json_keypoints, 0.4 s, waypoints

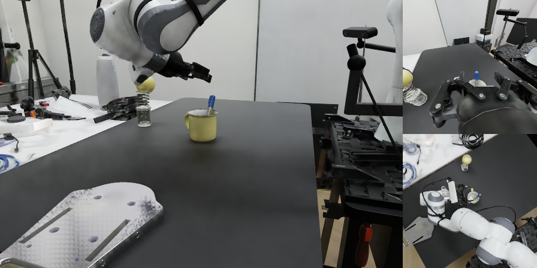R 565 59 192, -32 -87 -38, -94 35 0, 88. Camera 255 865 283, 34 -90 -29, -94 -35 0
{"arm": {"points": [603.3, 163.4, 237.5, 615.4, 40.2, 192.6, 513.9, 78.0, 192.1]}}

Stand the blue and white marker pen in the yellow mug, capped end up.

{"arm": {"points": [601.8, 162.8, 237.1, 614.2, 39.5, 192.5, 512.6, 77.2, 191.8]}}
